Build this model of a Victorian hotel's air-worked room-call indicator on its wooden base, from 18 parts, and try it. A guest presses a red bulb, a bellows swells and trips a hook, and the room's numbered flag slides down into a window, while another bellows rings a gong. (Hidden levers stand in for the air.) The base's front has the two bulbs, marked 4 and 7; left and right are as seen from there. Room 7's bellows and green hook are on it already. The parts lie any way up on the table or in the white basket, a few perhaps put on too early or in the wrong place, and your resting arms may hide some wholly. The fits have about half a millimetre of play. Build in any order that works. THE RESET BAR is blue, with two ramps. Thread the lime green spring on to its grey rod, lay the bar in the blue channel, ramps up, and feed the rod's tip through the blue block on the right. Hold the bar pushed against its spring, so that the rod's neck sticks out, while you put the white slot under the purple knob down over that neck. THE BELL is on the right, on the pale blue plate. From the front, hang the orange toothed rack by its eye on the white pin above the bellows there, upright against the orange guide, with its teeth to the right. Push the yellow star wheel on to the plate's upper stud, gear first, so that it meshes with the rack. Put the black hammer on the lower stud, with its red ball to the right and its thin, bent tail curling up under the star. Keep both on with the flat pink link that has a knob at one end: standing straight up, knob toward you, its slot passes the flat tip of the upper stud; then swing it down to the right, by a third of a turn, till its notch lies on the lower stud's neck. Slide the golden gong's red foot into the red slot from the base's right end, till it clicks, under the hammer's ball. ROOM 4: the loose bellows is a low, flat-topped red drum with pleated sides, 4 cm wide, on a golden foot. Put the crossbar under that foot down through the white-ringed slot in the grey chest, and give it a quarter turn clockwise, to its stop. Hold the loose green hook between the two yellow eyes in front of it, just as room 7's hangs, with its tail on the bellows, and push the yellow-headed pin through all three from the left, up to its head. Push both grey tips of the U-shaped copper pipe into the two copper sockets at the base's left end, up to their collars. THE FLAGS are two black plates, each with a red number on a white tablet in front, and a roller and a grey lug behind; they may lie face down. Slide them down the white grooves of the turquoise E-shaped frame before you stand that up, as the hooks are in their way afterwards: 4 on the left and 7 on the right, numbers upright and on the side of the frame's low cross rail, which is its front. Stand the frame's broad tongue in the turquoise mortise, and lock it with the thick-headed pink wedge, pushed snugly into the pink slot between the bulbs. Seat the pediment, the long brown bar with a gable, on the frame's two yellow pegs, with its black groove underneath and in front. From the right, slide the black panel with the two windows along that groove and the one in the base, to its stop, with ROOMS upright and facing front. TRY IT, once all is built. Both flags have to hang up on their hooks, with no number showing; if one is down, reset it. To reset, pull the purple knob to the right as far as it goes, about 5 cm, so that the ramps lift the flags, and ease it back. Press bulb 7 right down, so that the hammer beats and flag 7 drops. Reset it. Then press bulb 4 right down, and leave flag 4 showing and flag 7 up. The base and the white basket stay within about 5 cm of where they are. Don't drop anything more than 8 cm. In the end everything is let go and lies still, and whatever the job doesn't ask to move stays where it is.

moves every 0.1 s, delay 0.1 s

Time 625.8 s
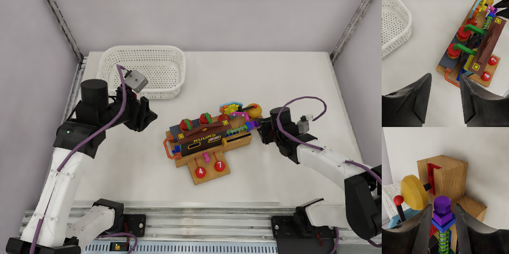C559 R560719386503567575523572435034 L470667366564543564573493432041

R499504503
R499504503
R499504502
R499502501
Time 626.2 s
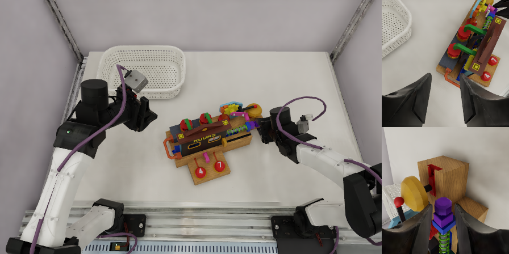C559 R560719386503566575523572435034 L470667366564543564573493432041

hold
R500501499499499500495
R500502498499499500495
R500502498498500500492
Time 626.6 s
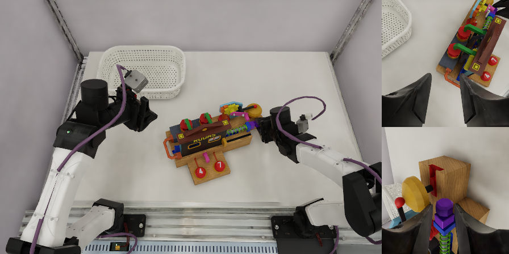C559 R560719387502566575523573436029 L470667366564543564573493432041

R500502498499500499492
R500502498499500499492
R500501499499500500492
R500501499499500500495
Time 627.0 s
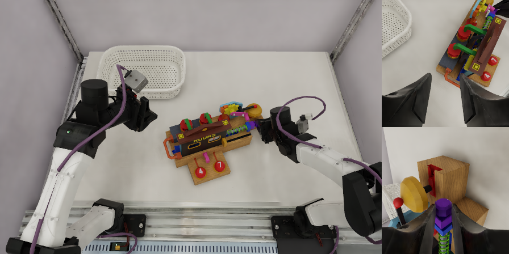C559 R560719386502566575523572435024 L470667366564543564573493432041

R500501499499500500495
R500501499499500500506
hold
hold
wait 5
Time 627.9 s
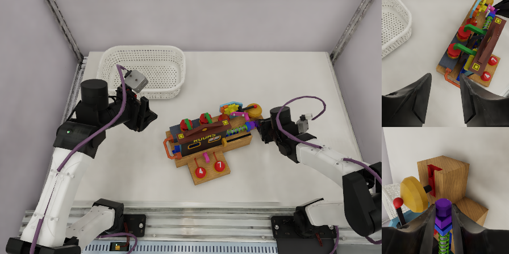C559 R560719386502567575523572435024 L470667366564543564573493432041

hold
hold
R505499502500501499500
R510499504501502498500
R517498506501502497500
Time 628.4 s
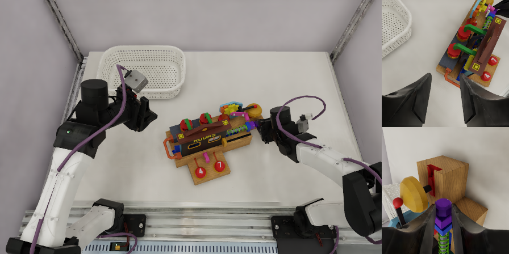C559 R560719386502567574523572434024 L470667366564543564573493432041

R523498508502502497500
R528498510502503496500
R530497511503503496500
R530497512503503495500
